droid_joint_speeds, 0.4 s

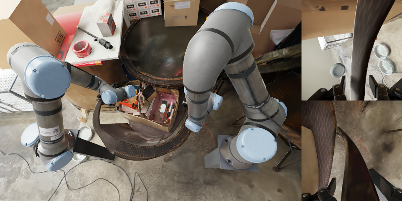R joints -32 -129 -146 -1 86 73, 287 -307 -153, 0 -14 -99, -26 -96 13, 87. L joints -124 -128 -124 -63 137 -39, 306 346 -54, 2 87 -49, -27 -47 -84, 51. Camera -122 -203 848, 43 18 -89, 8 -98 -16

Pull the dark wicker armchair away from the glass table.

[0.00, 0.00, 0.00, 0.00, 0.00, 0.00, 0.46, 0.00, 0.00, 0.00, 0.00, 0.00, 0.00, 0.88]
